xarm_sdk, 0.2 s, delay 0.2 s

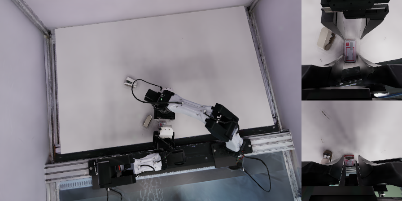R 195 6 27, -4 -4 -100, -19 -98 5, 49. L 120 24 21, 82 -14 -56, -18 -98 -1, 45. Camera 61 96 1163, 20 -3 -98, -14 -99 0
right.set_servo_cartesian([194.7, 5.5, 27.1, 177.1, 1.6, -11.2])
right.set_gripper_position(442)
left.set_servo_cartesian([120.5, 23.9, 20.7, -179.3, -56.2, -10.7])
left.set_gripper_position(411)

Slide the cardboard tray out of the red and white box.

right.set_servo_cartesian([196.8, 10.4, 37.0, 179.3, 0.7, -11.7])
right.set_gripper_position(432)
left.set_servo_cartesian([121.4, 25.2, 20.1, -179.1, -56.3, -10.9])
left.set_gripper_position(300)
